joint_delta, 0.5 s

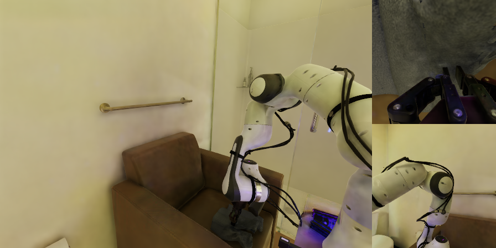R joints -33 61 13 -135 19 200 -46, 384 -154 -209, 10 1 -99, -3 100 0, 17. Camera 125 533 440, 64 -74 -21, -75 -66 3

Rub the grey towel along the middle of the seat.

R501505500505501502495483
